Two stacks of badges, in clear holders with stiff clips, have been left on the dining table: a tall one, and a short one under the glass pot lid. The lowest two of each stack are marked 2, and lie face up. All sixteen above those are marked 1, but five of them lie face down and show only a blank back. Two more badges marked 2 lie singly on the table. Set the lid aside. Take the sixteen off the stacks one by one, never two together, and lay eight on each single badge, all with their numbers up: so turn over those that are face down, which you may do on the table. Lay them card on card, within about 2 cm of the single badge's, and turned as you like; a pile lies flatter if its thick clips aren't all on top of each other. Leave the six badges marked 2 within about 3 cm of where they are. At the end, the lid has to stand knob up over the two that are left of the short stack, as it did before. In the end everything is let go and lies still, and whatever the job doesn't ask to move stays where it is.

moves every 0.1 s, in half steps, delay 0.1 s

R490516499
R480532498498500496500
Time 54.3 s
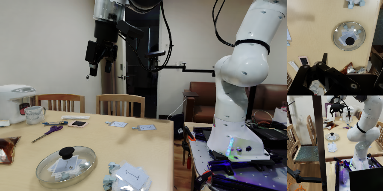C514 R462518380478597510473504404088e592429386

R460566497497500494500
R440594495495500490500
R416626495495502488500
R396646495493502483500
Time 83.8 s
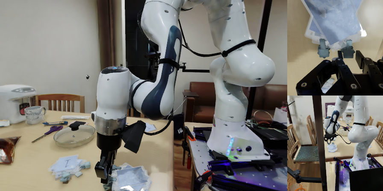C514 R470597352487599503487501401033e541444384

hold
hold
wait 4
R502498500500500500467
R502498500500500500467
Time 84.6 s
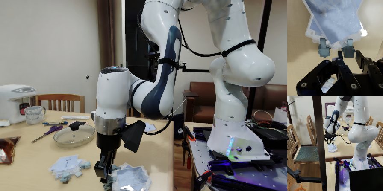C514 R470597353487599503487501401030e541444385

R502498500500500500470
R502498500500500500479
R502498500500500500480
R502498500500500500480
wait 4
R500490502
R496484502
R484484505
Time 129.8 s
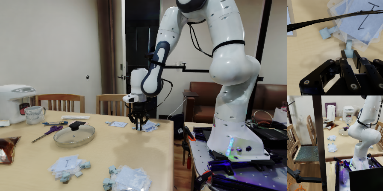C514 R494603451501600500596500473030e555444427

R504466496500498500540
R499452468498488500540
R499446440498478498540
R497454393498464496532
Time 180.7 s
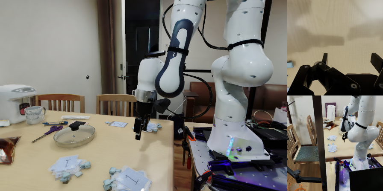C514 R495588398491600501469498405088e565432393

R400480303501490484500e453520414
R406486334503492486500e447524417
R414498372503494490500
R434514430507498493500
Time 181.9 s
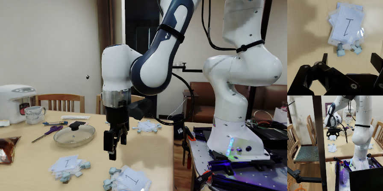C514 R479583363500600499476499403088e559435380

R492516505
R494508505
R496502504
R498496504
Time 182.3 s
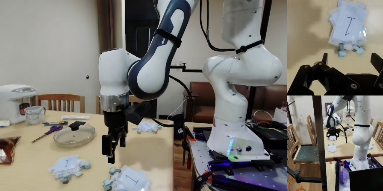C514 R478585363501600500475501403088e557436379

R500494504
R502494502
R502496502
R502496500
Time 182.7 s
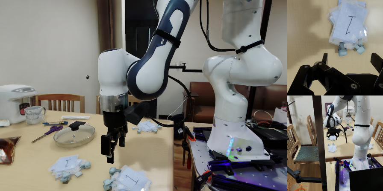C514 R477585363500600501475501403088e557436378

R502496500
R502496500
R502496500
R502496500
R504498500
R504498500
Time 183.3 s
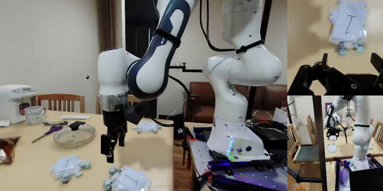C514 R477585363500600500476500403088e557436379

R506500502
R504500502
hold
hold
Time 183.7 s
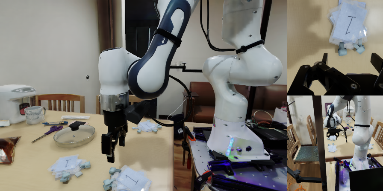C514 R478584363500600500476500403088e558436379

hold
hold
R492518503502492504460
R485534507503486506460
R475558510507474511460
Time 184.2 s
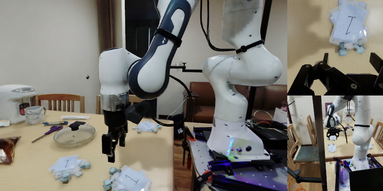C514 R478585364499600500477500403075e557437378

R467580513511466515460
R467582511509470513468
R473576512507476509477
R479562508506486504486
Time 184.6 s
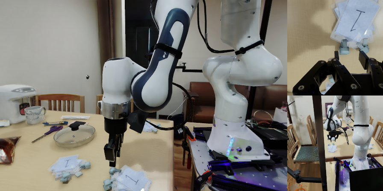C514 R475594365492600504490503401035e551440374

R479548506502492502500
R480534500
R480526498
R482522498
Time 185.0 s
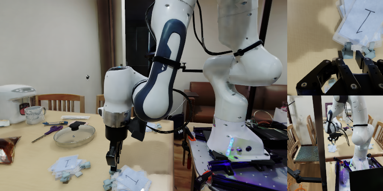C514 R475597366491600505492504400033e548442372

R482522498
R484522499
R484522499
R484520497
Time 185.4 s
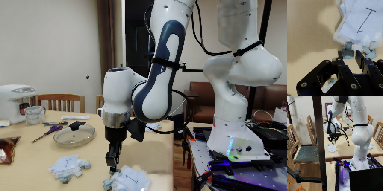C514 R474598366491599505492504400033e547443372

R486518497
R486518497
R486518497
R486516499
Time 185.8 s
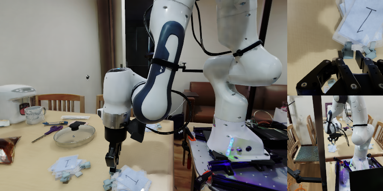C514 R474599366491600504492504400033e546443372

R490512499
R494508499
hold
hold
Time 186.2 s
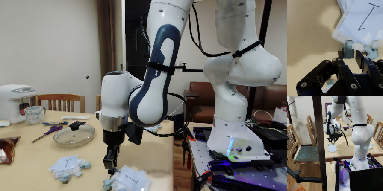C514 R472601366491600505493504400033e544445371

R502496500
R502494500
R502494500
R502494500
R502494500
R502494500
R502494500
R502496500
R504496502
R504498502
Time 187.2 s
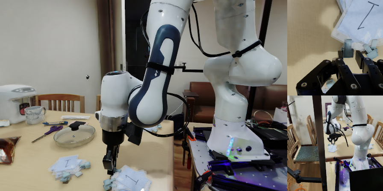C514 R472600366491599504493504400033e544445371

R506500502
R506500502
R506500502
R504500502
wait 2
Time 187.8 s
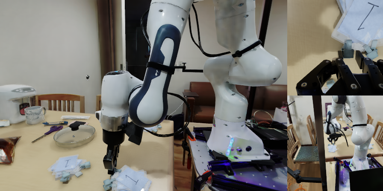C514 R472600366491600504493504400033e545445371

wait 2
R500500500500498498467
R500500500500498498467
R500500500500498498470
R500500500500500498479
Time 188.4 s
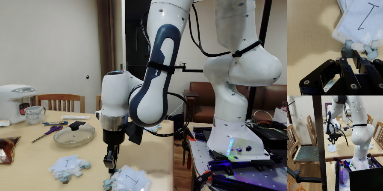C514 R472600366491600504493504400020e545445371

R500500500500500498480
R502500498500500498480
hold
hold
hold
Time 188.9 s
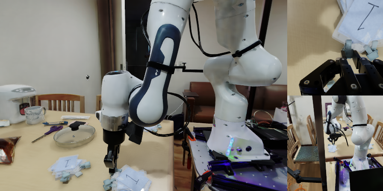C514 R473600366492600504493504400020e545445371

hold
R496482500
R496464500
R500446526
